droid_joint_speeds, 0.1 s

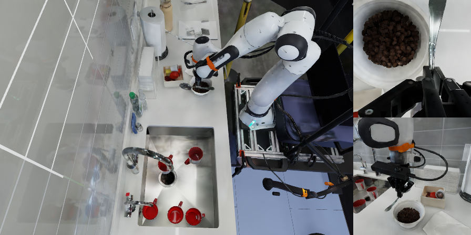R joints -37 -10 14 -158 13 144 -37, 342 -134 112, -3 11 -99, -4 99 11, 8. Camera 419 673 1262, 3 -45 -89, -100 -7 0

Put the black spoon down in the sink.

[0.18, -0.02, 0.20, -0.09, 0.05, 0.13, 0.29, 1.00]
